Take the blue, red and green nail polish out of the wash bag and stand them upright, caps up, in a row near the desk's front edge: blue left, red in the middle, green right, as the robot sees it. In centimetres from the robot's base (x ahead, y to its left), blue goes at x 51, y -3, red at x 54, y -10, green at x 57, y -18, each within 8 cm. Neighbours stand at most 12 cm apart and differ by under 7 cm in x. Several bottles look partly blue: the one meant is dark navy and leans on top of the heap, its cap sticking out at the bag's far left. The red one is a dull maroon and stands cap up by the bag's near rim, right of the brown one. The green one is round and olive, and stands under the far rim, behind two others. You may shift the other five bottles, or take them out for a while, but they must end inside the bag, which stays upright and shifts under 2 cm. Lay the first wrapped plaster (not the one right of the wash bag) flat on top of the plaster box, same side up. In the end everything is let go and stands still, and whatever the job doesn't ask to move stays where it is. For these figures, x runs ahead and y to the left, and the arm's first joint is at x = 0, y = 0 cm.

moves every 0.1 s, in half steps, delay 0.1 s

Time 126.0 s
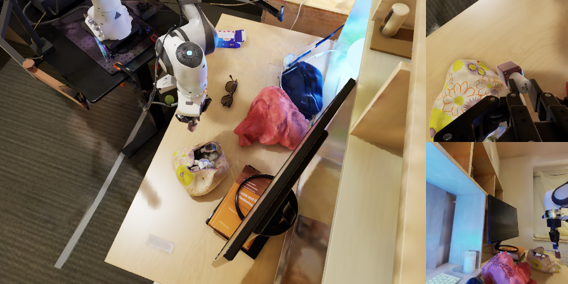C563 R482743398499600506576497564019e426623484

R482544588518446479490
R483550582518446479490
R485548576518450479490
R495534554513462482490
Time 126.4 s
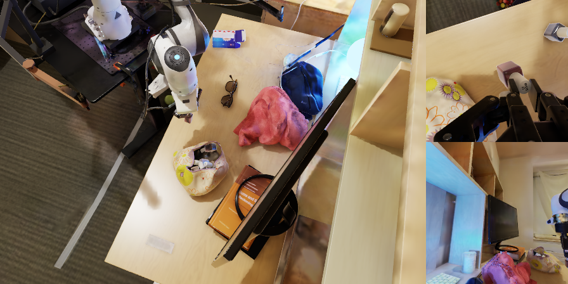C563 R477751411502599516557485581019e423620485

R499532542509468484490
R503530532506472485490
R506530529506476485490
R508522519505484486490
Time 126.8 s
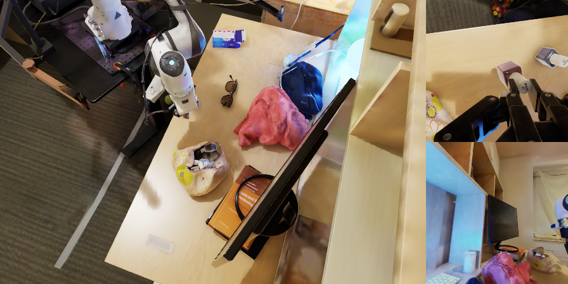C563 R475756418503597522543479588019e421620484

R511524508504490488490
R514524501502494491490
R517528498502496491490
R520530497502496491490
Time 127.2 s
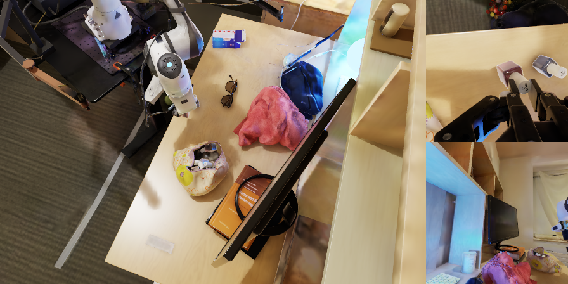C563 R473759420504597524539477589019e421620483

R520530497502496491490
R518530496502496491490
R519528494502498491490
R519522494502498491490
